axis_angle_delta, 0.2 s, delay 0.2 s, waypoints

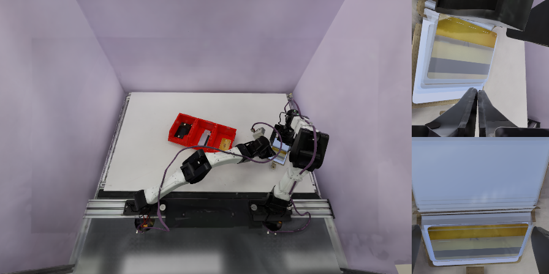R 330 -417 38, 11 -14 -98, -44 -90 7, 86. L 278 -360 56, 43 -77 -48, -13 -58 80, 0. Camera -169 13 969, 52 0 -86, 0 -100 0

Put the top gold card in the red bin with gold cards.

right position: 0.2 -0.2 -0.2; rotation: 0.11 0.23 -0.97 0.7; gripper: 8.6
left position: 0.4 -0.6 -2.0; rotation: 0.32 0.04 -0.95 1.5
